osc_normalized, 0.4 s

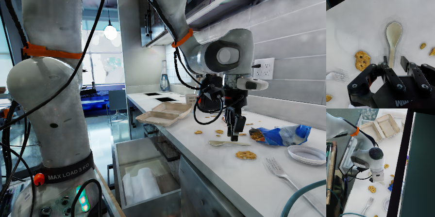R 494 -171 35, 0 1 -100, 65 76 0, 34. Camera -15 -466 269, 56 80 -22, 81 -58 -4

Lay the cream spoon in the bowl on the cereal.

[-0.003, -0.003, -0.100, 0.000, 0.000, 0.000, 0.18]
